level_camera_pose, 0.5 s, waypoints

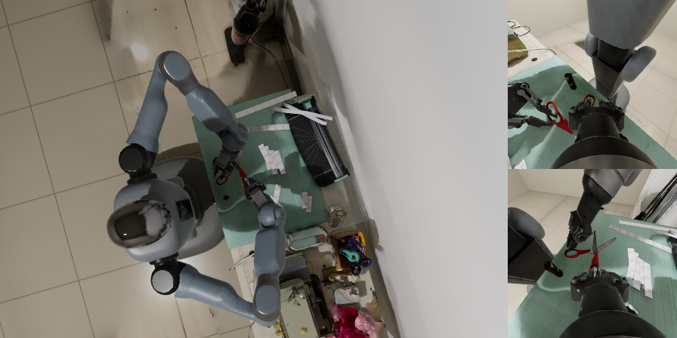R -59 1964 1, -33 82 46, 81 0 58, 18. L -188 1962 11, -30 82 -50, -87 -1 50, 20. Camera 1987, -2 100 2, 100 2 0
R485991250467582546581500558018 L453990253470582450413499550020

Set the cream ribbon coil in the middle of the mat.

R496973242481592534571489570019 L467975249482580443405502532021
